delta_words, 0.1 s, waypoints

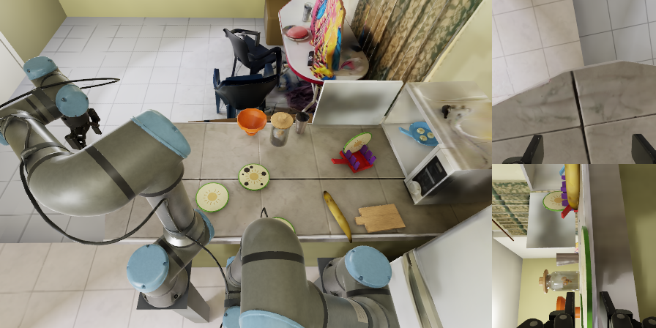R 103 992 306, 45 0 89, 0 100 0, 26. L -540 755 616, 0 100 0, 16 0 99, 79. Camera 997, 1 82 57, 100 -1 0

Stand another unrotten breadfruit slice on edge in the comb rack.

R right 2 away 4 tipleft 1 close 1 L right 0 tipaway 0 open 1
